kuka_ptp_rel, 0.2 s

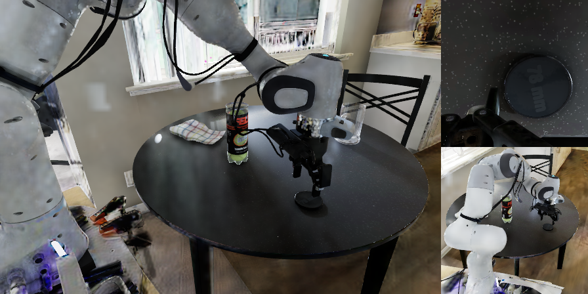R joints 2 38 -31 -106 29 137 -18, 569 -285 56, 0 0 -100, 43 90 0, 88. Camera 10 -572 490, 59 67 -46, 74 -67 -4

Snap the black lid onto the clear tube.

PTP_REL {A1 -0.22, A2 0.92, A3 0.33, A4 0.42, A5 0.09, A6 0.45, A7 0.13}
